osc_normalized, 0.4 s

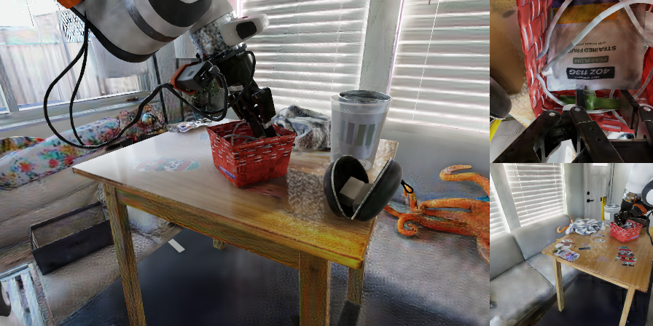R 505 -52 77, 34 -24 -91, 24 96 -16, 39. Camera 106 -439 248, 61 69 -39, 74 -67 -2

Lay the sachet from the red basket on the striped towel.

[-0.003, 0.049, 0.222, -0.080, -0.360, 0.003, 1.00]
